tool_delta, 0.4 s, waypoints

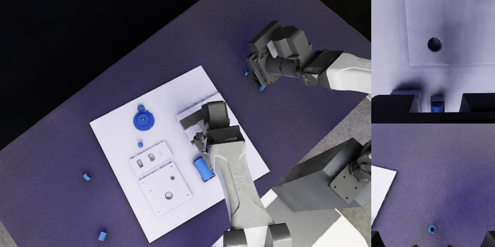R 210 826 414, -47 74 48, 71 0 70, 41. L 89 850 148, -5 99 14, 86 -3 50, 11. Camera 880, 0 95 30, 100 0 0

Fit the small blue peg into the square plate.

R503500535500501500499 L502500503503512501489
